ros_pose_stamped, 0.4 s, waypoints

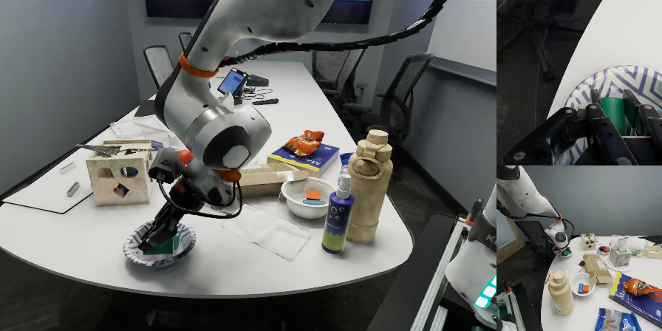R 538 358 52, 34 60 -73, 78 -61 -14, 28. Camera 71 567 467, 60 -66 -44, -73 -68 3
pose: {position: {x: 0.5381, y: 0.3578, z: 0.0524}, orientation: {x: -0.846, y: -0.385, z: -0.298, w: 0.219}}
gripper: {position: 0.0279}

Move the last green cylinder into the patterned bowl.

pose: {position: {x: 0.5375, y: 0.3555, z: 0.0371}, orientation: {x: -0.844, y: -0.391, z: -0.303, w: 0.206}}
gripper: {position: 0.0000}
